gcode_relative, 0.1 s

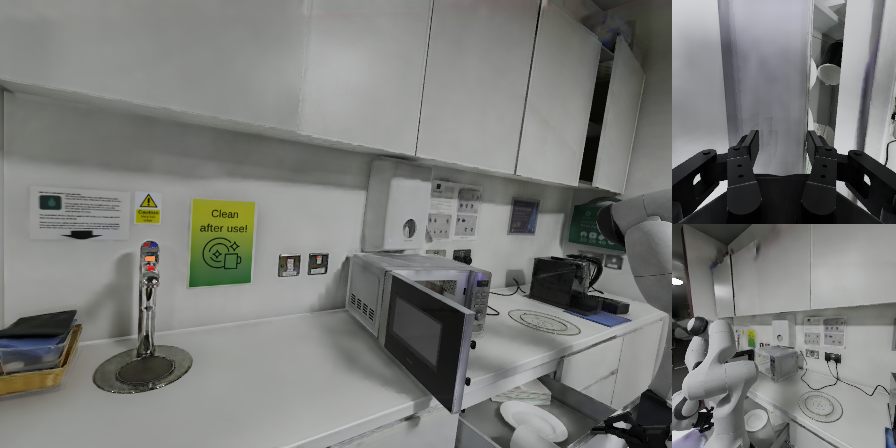R 65 311 -69, 81 0 -58, 58 0 81, 45. Camera -194 1327 489, 84 -53 -10, -52 -85 10

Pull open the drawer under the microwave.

G91 G1 X-2.7 Y-0.1 Z0.0 A0.0 B0.0 C0.0 S44.6
